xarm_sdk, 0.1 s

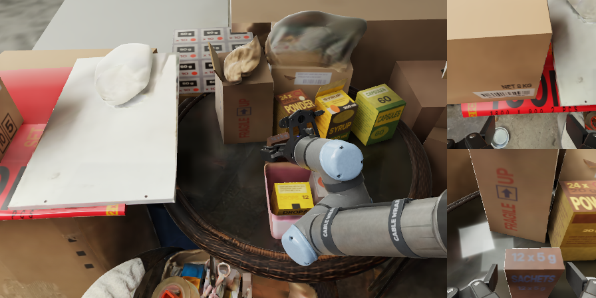R 705 -119 113, 73 29 -61, 37 -93 0, 85. L 371 546 452, 49 4 -87, 2 -100 -3, 88. Camera -4 7 848, 69 2 -73, 1 -100 -2
right.set_servo_cartesian([705.3, -119.4, 113.4, 179.6, -52.1, 22.1])
right.set_gripper_position(823)
left.set_servo_cartesian([370.8, 545.8, 452.0, -177.9, -29.1, -0.1])
left.set_gripper_position(849)

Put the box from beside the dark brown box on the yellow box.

right.set_servo_cartesian([705.2, -119.4, 112.0, 179.6, -52.1, 22.5])
right.set_gripper_position(417)
left.set_gripper_position(850)
